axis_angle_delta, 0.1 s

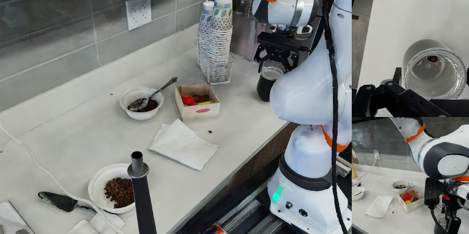R 333 -309 105, -3 10 -99, 94 35 0, 84. Camera -197 602 745, 58 -50 -65, -64 -77 2

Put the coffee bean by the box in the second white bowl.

position: 0.1 -0.1 2.5; rotation: 0.67 0.14 0.72 0.1
